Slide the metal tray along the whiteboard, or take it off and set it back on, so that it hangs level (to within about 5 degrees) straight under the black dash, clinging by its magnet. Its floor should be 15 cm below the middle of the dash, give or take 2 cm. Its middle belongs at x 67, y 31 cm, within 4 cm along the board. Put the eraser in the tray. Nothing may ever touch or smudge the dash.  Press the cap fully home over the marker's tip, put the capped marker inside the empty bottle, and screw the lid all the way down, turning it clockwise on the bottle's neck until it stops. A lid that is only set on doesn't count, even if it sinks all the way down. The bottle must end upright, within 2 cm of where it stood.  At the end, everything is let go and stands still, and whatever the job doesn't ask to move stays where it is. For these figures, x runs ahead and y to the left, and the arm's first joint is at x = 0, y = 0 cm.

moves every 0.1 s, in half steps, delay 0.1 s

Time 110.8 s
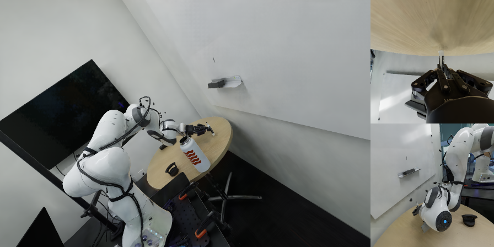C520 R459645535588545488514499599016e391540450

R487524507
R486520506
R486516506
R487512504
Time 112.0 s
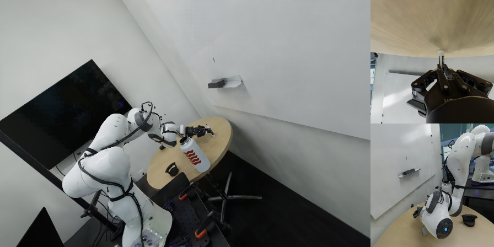C520 R457648536589543485516500599016e389546450

R500506503
R501506501
R500506500
R500506500
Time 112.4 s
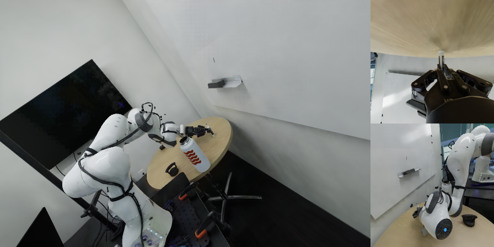C520 R457648536589543485516501599016e389547450

R500506500
R500506500
R500506500
R500506500
R500506500
R500506500
R500506500501498501534
R500506500501498501534
R500506500501498501534
R503494497499500499526
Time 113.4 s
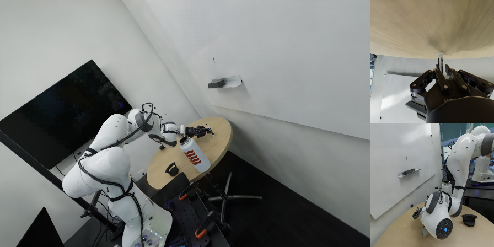C520 R457650537588545486515500599029e389547450

R504482499500502497516
R503478500500502497508
R501478501
R501480501
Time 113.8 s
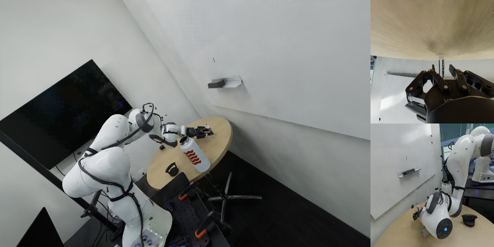C520 R457650536588545486515500599051e390548450

R501484499
R499490496
R499496496
R499500496
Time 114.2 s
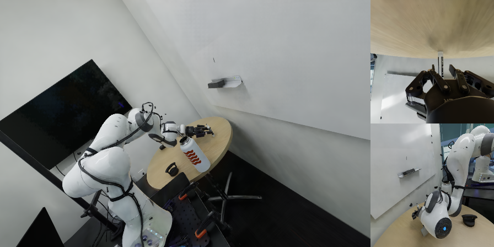C520 R457648537588544486516500599051e390547450

hold
R475490503
R450478507
R428462498501500504500
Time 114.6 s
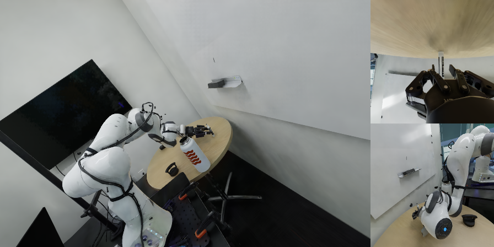C520 R456648536588544485516500599051e389546450

R415452491503502509500
R429456482503502509500
R441456454506508517500
R454462427510512524500
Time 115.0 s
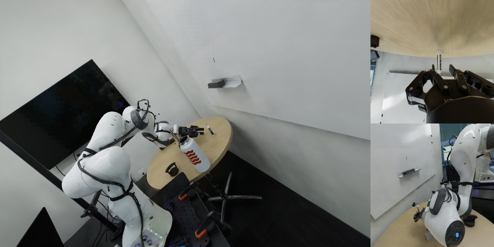C520 R444642537587548486515501599051e386537450

R464468420511514528500
R465468411514514534500
R463468405514514537500
R465472411512514535500
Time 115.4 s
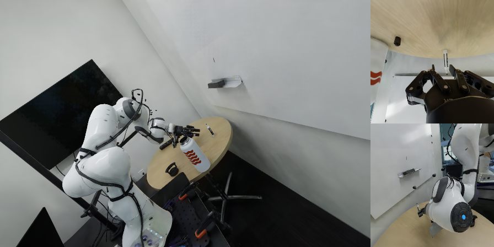C520 R439638530580557483520500598051e388523448

R460476405515514538500
R457480402517516540500
R464488418514514534500
R464506418515516535487
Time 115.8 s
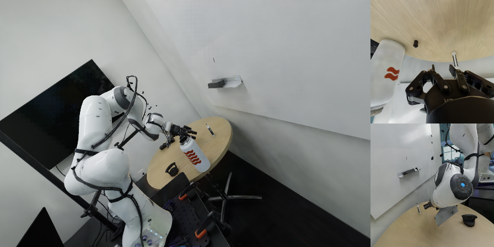C520 R432634517567572482526500597051e394506441

R461524420517518540487
R469528438515516533490
R476536447514516531500
R481538460514514528500
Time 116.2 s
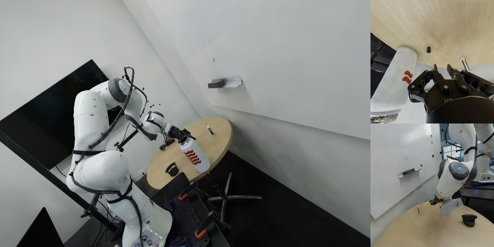C520 R428637507554582482531501595038e398498436

R479542467514514526500
R483538474514514523500
R486530483511514517500
R490522490510512516500
